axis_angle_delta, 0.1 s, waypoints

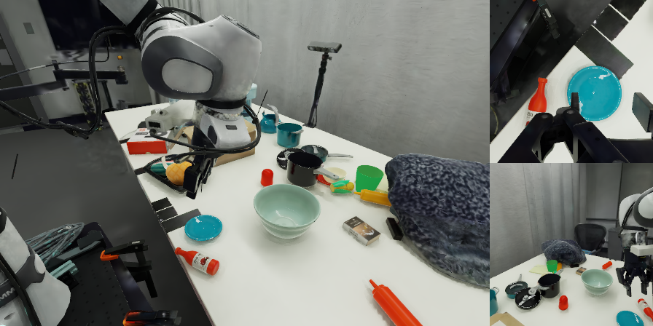R 362 21 147, -21 26 -94, 75 66 2, 58. Camera 212 -412 470, 47 72 -50, 84 -55 0

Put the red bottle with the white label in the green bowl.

position: -2.4 -10.0 -1.2; rotation: 0.57 0.44 -0.70 10.5; gripper: 5.8
